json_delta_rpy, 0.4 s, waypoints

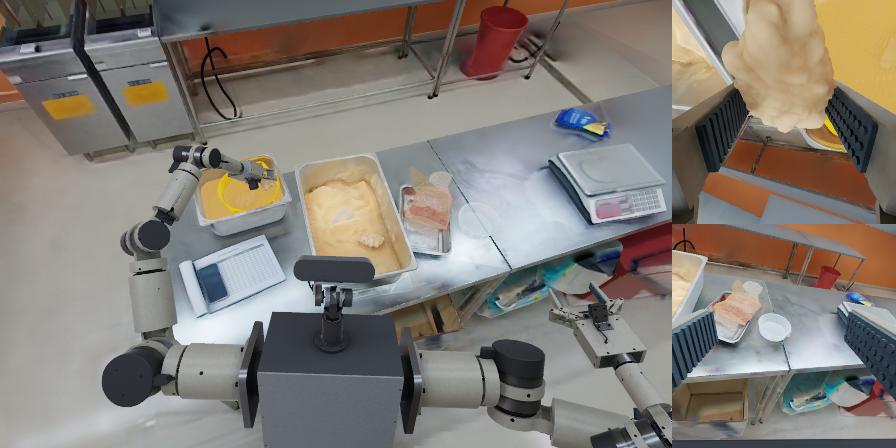R 170 -523 442, 93 0 -36, 11 -96 26, 76. L 657 243 203, 48 -30 -82, 4 95 -32, 47. Camera -183 1 1189, 56 0 -83, 3 -100 2

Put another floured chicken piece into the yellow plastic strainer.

{"left": {"position": {"x": 4.3, "y": 22.6, "z": -2.5}, "rotation": {"roll": -0.5, "pitch": 0.5, "yaw": 1.5}, "grip": 0.55}}
